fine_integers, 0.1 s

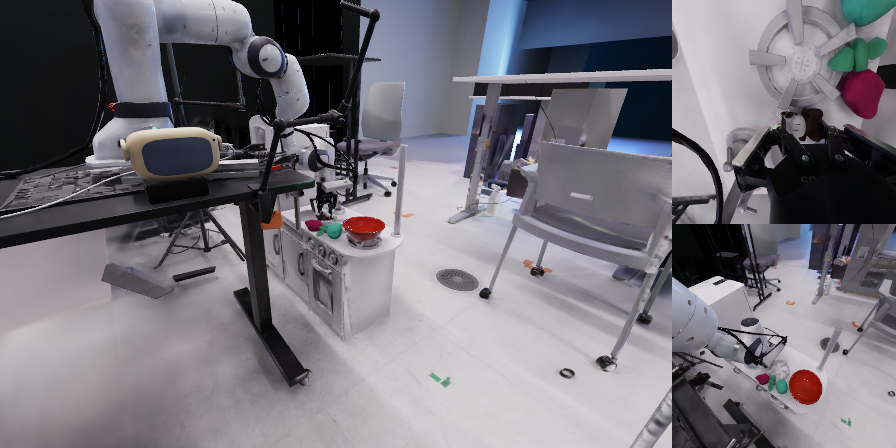R 596 108 18, 0 -1 -100, -100 -7 0, 55. Camera -37 -971 526, 49 77 -40, 84 -54 0
59594,10792,1847,22885,-21397,150,5465

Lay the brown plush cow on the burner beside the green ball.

59476,10760,1762,22834,-21348,73,1493
